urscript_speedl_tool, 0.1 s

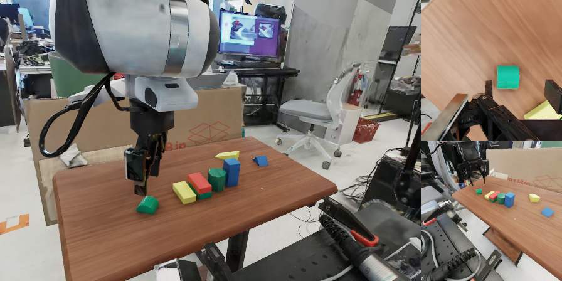R -99 281 431, -8 100 1, 14 0 99, 59. Camera 339, 3 40 92, 100 -8 0

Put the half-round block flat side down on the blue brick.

speedl(in_tool([0.010, -0.013, 0.021, 0.01, -0.07, 0.05]), a=5)
rq_move(75)
